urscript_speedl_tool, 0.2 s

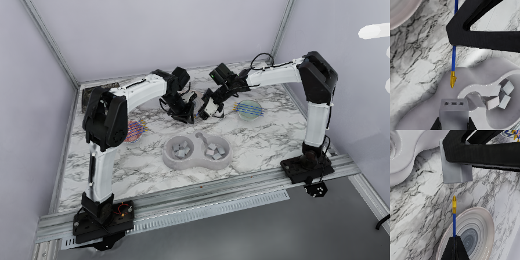R 28 674 619, -66 75 0, -69 -61 38, 1. L -19 667 550, 42 91 0, 84 -39 -39, 23. Camera 768, 0 80 60, 100 0 0

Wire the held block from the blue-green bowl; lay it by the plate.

speedl(in_tool([0.000, 0.000, 0.003, -0.01, 0.03, 0.00]), a=5) # right
rq_move(255) # right
speedl(in_tool([0.000, 0.000, 0.000, 0.00, 0.00, 0.00]), a=5) # left
rq_move(229) # left
